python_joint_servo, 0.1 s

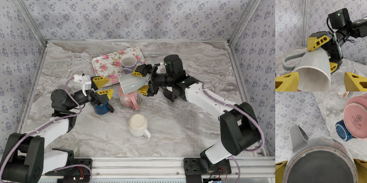R joints 28 88 58 0 -44 87, 316 2 215, 21 91 -36, -39 -26 -88, 75. L joints -11 70 20 64 57 -21, 265 115 259, 38 -92 13, -92 -36 16, 52. Camera -162 -1 958, 50 0 -87, 0 -100 0
right.servo_j([0.497, 1.540, 1.018, 0.004, -0.774, 1.526])
right.gripper.move(0.075)
left.servo_j([-0.198, 1.221, 0.350, 1.117, 0.998, -0.368])
left.gripper.move(0.052)

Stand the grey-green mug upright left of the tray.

right.servo_j([0.434, 1.474, 1.014, 0.123, -0.860, 1.657])
right.gripper.move(0.034)
left.servo_j([-0.279, 1.229, 0.366, 1.119, 0.997, -0.329])
